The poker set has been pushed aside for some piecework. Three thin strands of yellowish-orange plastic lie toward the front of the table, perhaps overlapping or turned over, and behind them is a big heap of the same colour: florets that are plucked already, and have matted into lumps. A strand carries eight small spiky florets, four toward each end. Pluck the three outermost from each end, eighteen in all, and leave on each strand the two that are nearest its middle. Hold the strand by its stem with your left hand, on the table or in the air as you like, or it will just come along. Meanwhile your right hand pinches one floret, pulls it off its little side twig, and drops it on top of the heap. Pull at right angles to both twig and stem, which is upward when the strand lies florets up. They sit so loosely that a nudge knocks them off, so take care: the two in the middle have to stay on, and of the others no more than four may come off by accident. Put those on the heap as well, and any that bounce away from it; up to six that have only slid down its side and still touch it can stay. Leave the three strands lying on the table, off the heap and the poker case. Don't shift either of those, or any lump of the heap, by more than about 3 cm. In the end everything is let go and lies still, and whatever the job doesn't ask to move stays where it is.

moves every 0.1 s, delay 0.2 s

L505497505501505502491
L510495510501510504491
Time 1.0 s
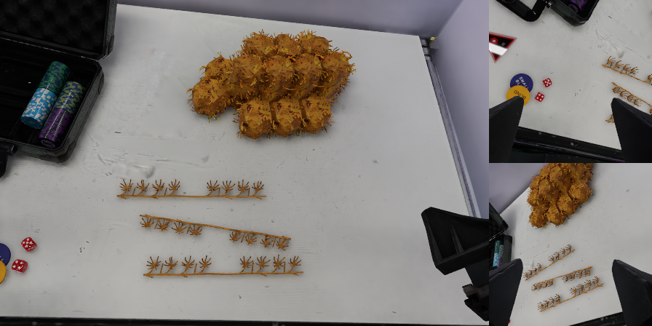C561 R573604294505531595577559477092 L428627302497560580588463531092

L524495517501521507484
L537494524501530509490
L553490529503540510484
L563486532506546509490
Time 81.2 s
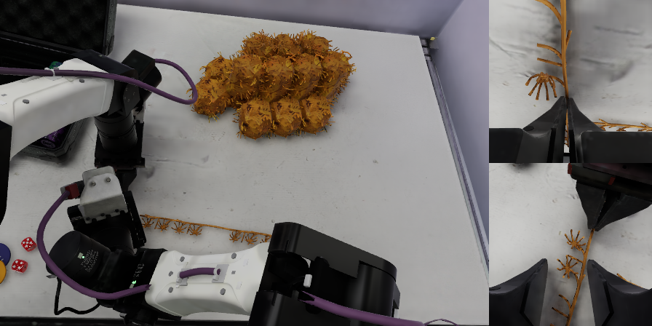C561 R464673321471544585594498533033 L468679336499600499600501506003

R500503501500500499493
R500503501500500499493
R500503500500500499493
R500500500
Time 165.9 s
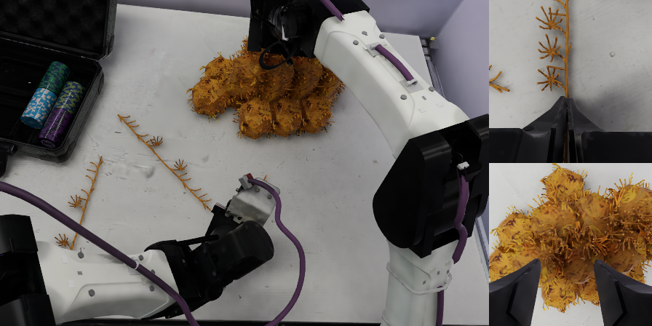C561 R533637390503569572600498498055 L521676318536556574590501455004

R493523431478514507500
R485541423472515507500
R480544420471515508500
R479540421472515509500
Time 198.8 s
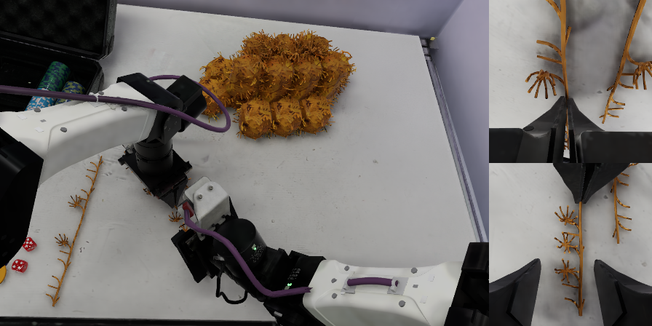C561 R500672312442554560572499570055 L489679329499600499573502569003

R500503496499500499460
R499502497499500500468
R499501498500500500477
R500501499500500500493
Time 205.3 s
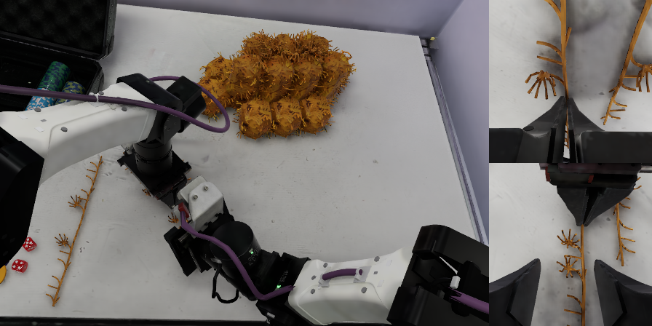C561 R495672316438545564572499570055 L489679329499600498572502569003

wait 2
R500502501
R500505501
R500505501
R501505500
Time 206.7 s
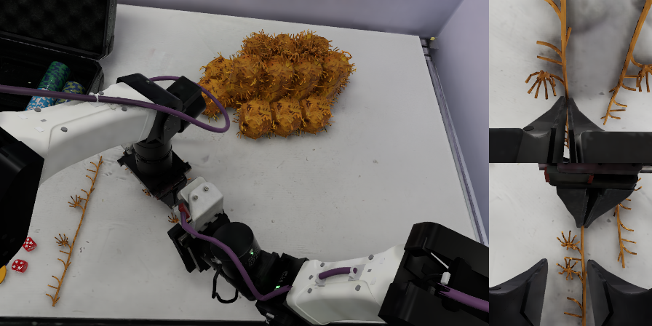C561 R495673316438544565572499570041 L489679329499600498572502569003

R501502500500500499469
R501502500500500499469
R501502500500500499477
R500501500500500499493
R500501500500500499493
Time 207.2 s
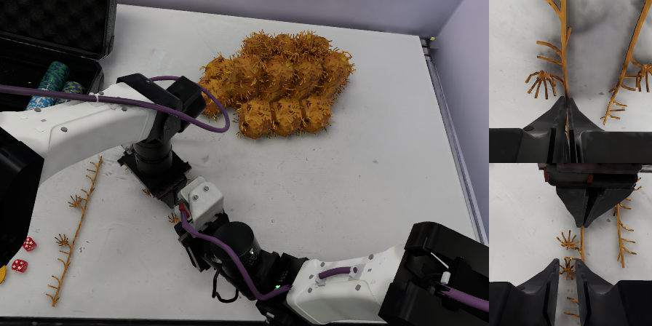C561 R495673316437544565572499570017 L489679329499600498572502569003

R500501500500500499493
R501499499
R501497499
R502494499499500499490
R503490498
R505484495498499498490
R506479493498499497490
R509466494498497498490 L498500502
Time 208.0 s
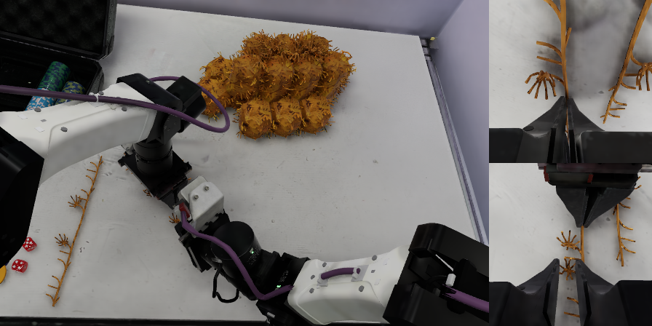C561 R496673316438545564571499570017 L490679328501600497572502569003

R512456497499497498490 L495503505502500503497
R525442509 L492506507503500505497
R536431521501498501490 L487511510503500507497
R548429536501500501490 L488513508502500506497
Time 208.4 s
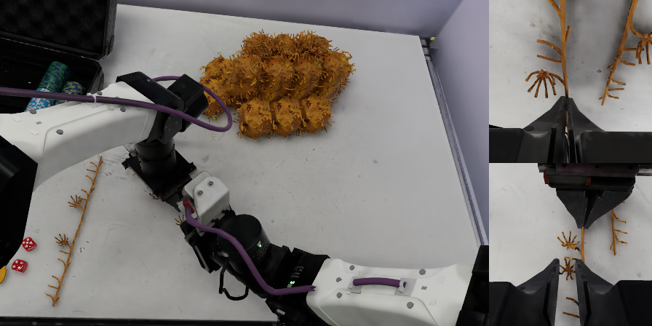C561 R499666314438549561570499572017 L492676326505600496573499569003

R552435541500499500490 L495511503
R551445547499499498490 L500508500
R549450551499498498490 L504504499
R542454559499498498490 L505501499
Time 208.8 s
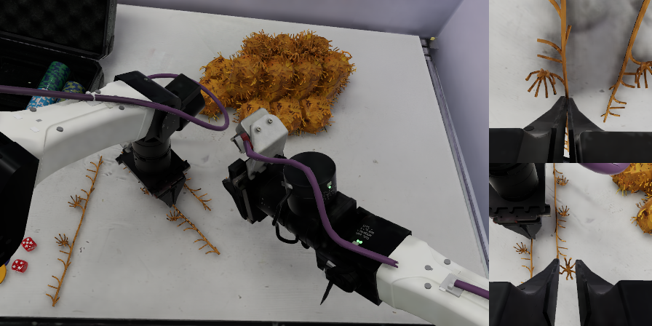C561 R518641332443545569577500564017 L488678329497600499572503569003

R537458566499498499490 L505501499
R528468573499498498490 L505501499
R524474576499499499490 L505500499
R517480579499499499490 L504500499
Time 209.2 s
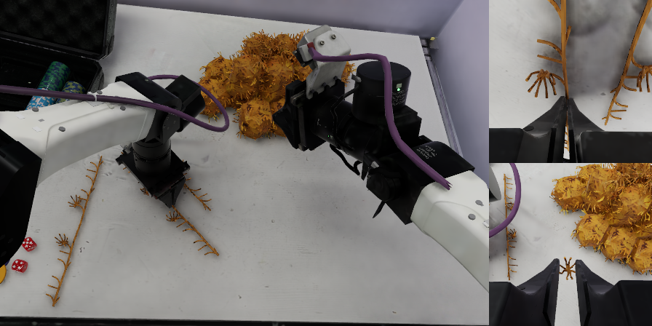C561 R534628355448546572581499559017 L488679329497600499572503569003

R514484582499500499490 L503499499
R510494581499500499490 L503498498
R508503578499500499490 L502497498
R506514564498500499490 L501496498499500500519
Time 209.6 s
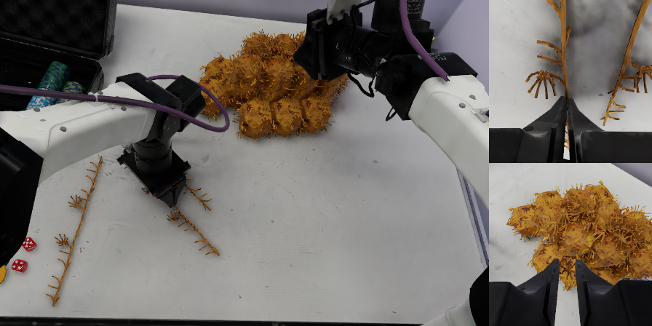C561 R541625384452549573583500555017 L488679329498600499573502569003

R505519553497501500490 L501495498499500500519
R503515532 L502490500500500499517
R501508519499500500490 L502486502502500499500
R499496506501499500539 L501484502
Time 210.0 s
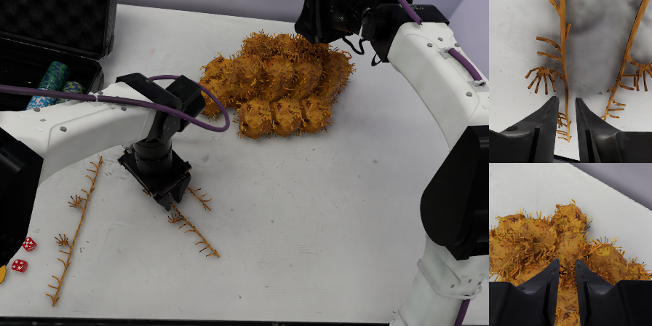C561 R543634402454553572585501553017 L489679329499600498573502569020

R498485502503499501539 L500481502502500500500
R498469498505498501533 L499477501501499501500
R499456494507498501500 L499473500
R504446482508500501500 L496469499501501502500
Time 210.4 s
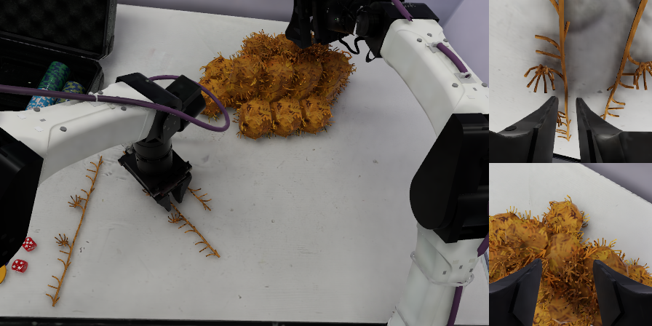C561 R544638404455556570585502553055 L489678329500600499573501569021

R509436471510502501500 L493468497501502503500
R522447455506509501500 L490454501507508503508
R534464445502515500500 L489441506514514502508
R544489439497521499500 L477429511523523503513
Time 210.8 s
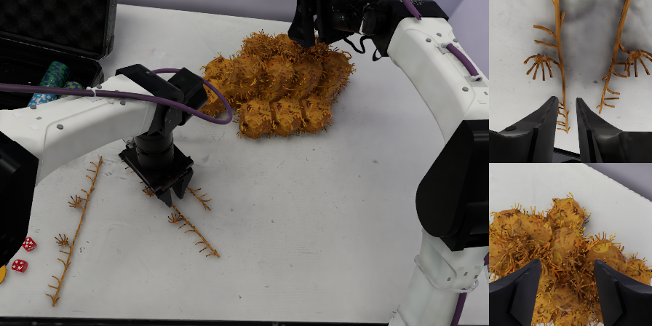C561 R545633399456555570585502552055 L489675329500600498574502568022

R550506438494525499500 L465422515531530504508
R552514438493527499500 L449432512535536507513
R552512439493528499500 L437450509536539510508
R551507440495527498500 L430468510535539512513
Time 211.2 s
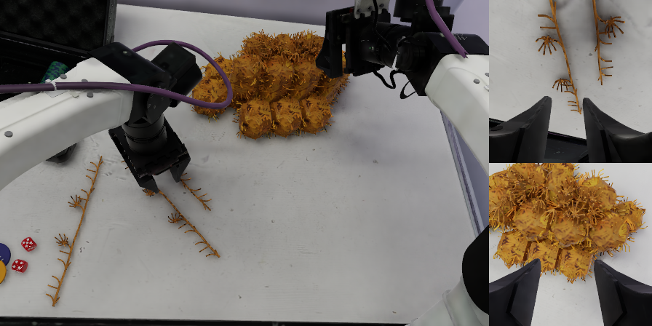C561 R557633379469562572593502537055 L485659331502599515586491550036

R551507439494527498500 L431476513535540513508
R548511439493526498500 L436478513534538513511
R546516440492525499500 L440477513533536512506
R539516449493521499500 L450476514530530509500
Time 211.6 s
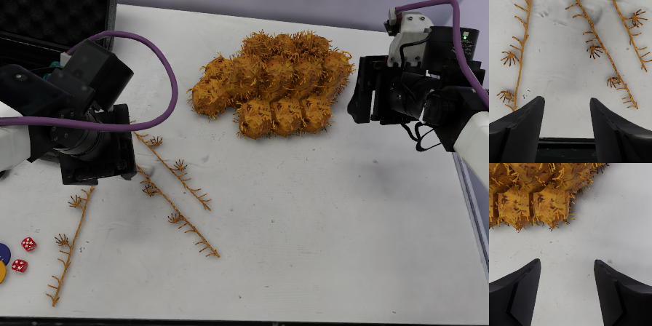C561 R572639359488569571599502514055 L465651328506592538598488513050

R533514457494518499500 L459476514526525507500
R523508470496513499500 L473479513520519505500
R516505478498510499500 L483483511515514504500
R509501487499507500500 L492486510511509502500
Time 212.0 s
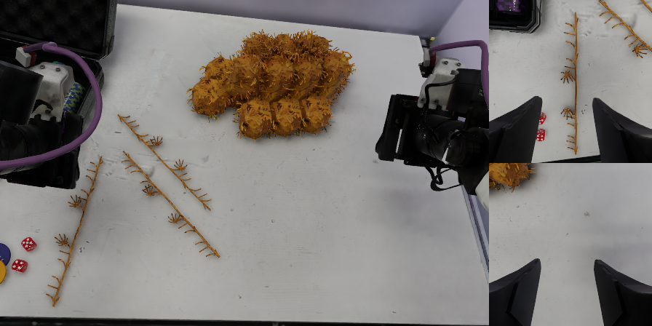C561 R585645343504576565600500493055 L446647328512581557599497483054

R505499492501505500500 L497489508508505501500
R502496495501504500500 L499490506507502499500
R502496497502503500500 L499491506506501499500
R502495497502503500500 L498491505506500499500
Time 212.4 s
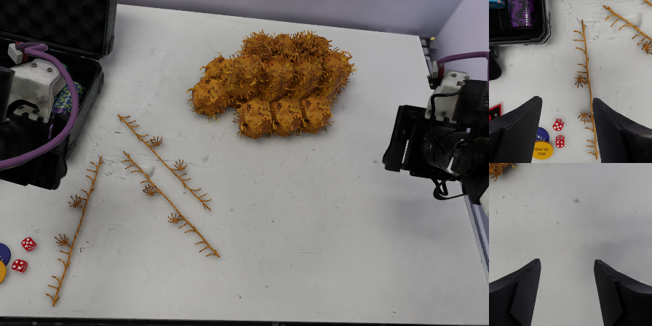C561 R587646340507577563599500490055 L445646329515579559597500475054

R501495497502503500500 L498490505506499499500
R501496497502503500500 L498491505505499499500
R501498498 L499493504504499499500
L499498503
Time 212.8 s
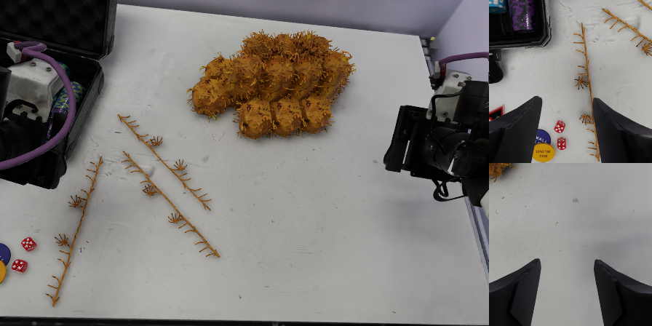C561 R587645340508576564599500488055 L445645330516577561597501474054

hold
hold
hold
hold
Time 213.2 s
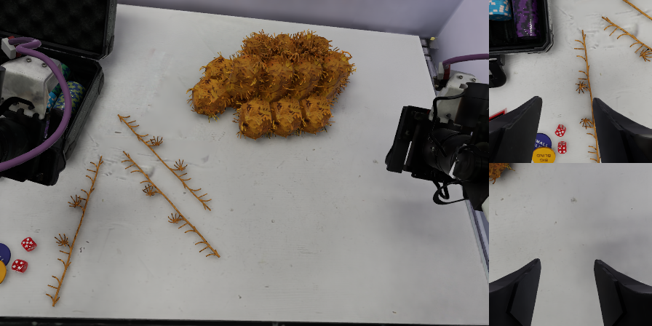C561 R587645339509576565599500486055 L444644331516575564597501475054

hold
hold
hold
hold
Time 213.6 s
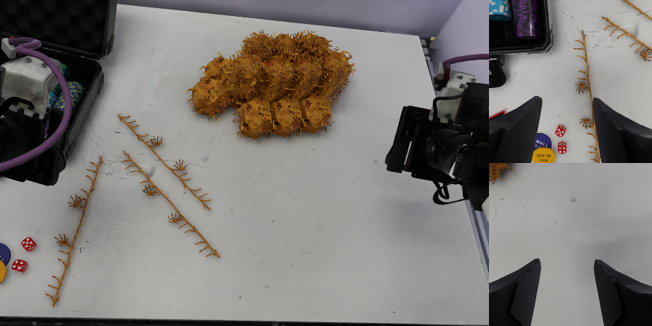C561 R587645339509576565599500486055 L444644331516575564597501475054

hold
hold
hold
hold
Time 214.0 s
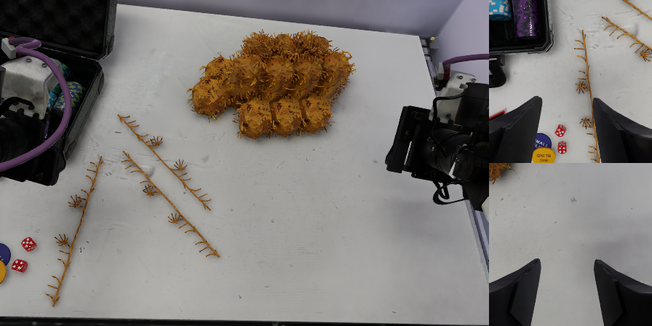C561 R587645339509576565599500486055 L444644331516575564597501475054

hold
hold
hold
hold
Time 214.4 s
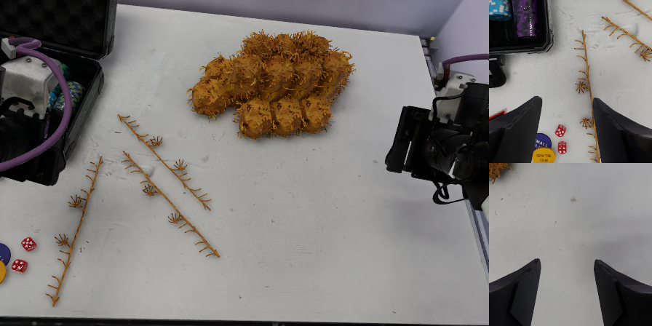C561 R587645339509576564599500486055 L444644331516575564597501475054

done
